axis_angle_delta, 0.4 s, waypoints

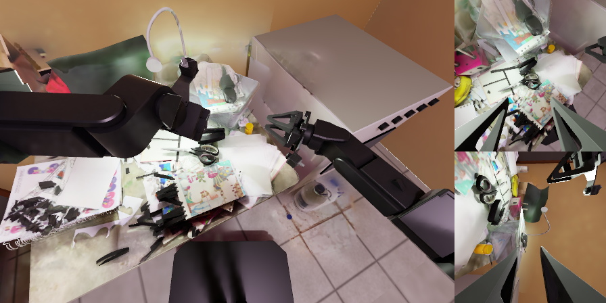R 542 -101 164, 43 90 -5, 2 5 100, 35. L 496 105 224, 46 -20 -87, -40 -91 -1, 69. Base. Camera 218 24 564, 50 -1 -86, -1 -100 1

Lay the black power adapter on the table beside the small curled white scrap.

right rotation: 0.99 -0.08 0.06 0.1; gripper: 3.5
left position: 0.0 0.0 0.0; gripper: 6.9
base: 2.0 -0.1 -0.8
